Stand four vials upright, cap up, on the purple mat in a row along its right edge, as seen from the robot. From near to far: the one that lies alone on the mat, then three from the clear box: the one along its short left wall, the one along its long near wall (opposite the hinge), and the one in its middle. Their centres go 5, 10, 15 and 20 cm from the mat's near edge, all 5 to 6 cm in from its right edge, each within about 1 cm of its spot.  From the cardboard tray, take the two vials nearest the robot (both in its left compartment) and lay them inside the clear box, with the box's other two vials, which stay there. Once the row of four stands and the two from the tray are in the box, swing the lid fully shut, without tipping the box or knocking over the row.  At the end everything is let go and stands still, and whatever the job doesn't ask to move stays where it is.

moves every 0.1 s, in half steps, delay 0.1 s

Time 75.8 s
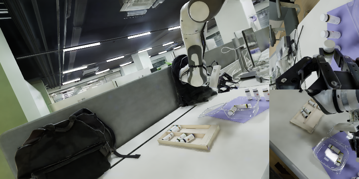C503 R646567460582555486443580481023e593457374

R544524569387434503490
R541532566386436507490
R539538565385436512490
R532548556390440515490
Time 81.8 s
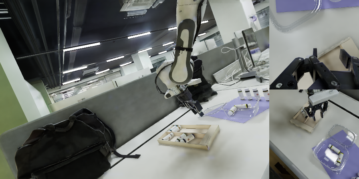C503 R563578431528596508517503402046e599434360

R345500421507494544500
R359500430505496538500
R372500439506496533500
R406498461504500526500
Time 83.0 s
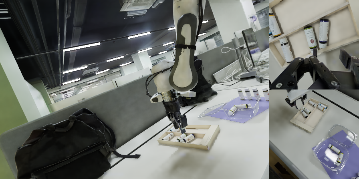C503 R529579412497599514525514404046e595433355

R494502516
R495502512
R496504507
R499506502
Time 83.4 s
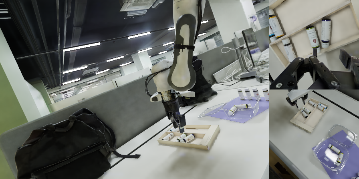C503 R528578414496599514522514404046e595433355

R500504500
hold
hold
hold
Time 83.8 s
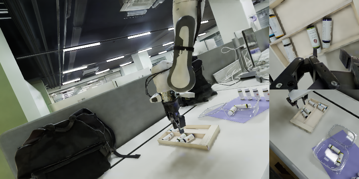C503 R528579414496599514522514403046e595434356

hold
hold
hold
hold
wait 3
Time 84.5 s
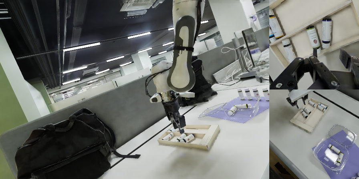C503 R528579414496599513522514403046e595434356

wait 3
R513514503500498500487
R527530510500496500487
R541554515500496500491
R552574520
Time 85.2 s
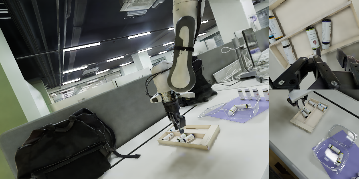C503 R529580414497599513522513403034e595434356

R539578517503494503500
R526572512503494503500
R512560507503494505500
R501548506503494505500
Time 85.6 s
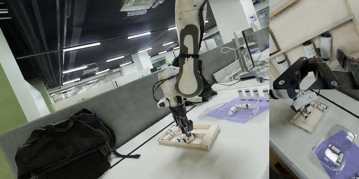C503 R536589416498599512522512403034e594438360

R498536507503494505500
R496528509505494503500
R495522512505494503500
R494522510505496503500
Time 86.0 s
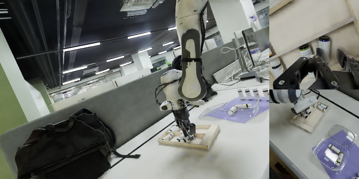C503 R536593415498599512523512403034e593441362

R494520510505496503500
R494518508505496503500
R494516508505496505500
R494514510505496505500
